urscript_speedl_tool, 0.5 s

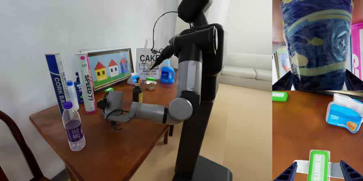R 140 268 1111, -67 69 26, 36 0 93, 67. L -177 388 696, -30 46 84, -94 0 -34, 72. Camera 476, 0 40 92, 100 0 0

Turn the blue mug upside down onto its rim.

speedl(in_tool([0.000, 0.000, 0.000, 0.00, 0.00, 0.00]), a=5) # right
rq_move(89) # right
speedl(in_tool([-0.011, -0.001, 0.021, 0.00, 0.00, 0.00]), a=5) # left
rq_move(85) # left
